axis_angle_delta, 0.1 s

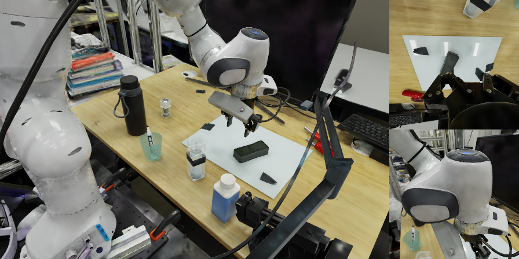R 524 -100 114, 11 11 -99, 0 99 11, 67. Camera -95 -460 645, 59 53 -60, 67 -74 0

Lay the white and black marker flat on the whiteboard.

position: -7.1 5.2 2.4; rotation: 0.05 -0.39 0.92 19.6; gripper: 6.0
